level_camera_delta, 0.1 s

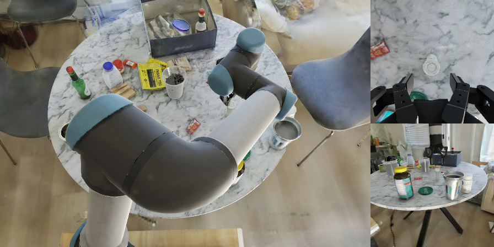R 176 807 521, 0 100 0, 86 0 51, 58. Camera 943, 0 89 46, 100 0 0

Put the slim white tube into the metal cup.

R496524506500500500501
